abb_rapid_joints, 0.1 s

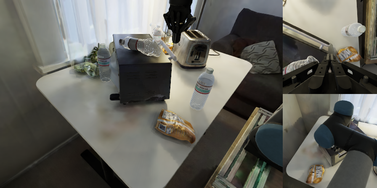R joints -189 -96 104 -94 -92 89, 437 61 291, -8 -2 -100, -99 12 8, 1. Camera 138 570 476, 52 -59 -62, -72 -69 6
MoveAbsJ [-188.7,-95.9,104.2,-93.6,-91.9,88.5], vmax, fine, tool0;
g_MoveTo 1.3;

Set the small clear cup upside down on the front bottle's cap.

MoveAbsJ [-195.6,-82.6,89.2,-90.6,-88.5,68.4], vmax, fine, tool0;
g_MoveTo 41.1;
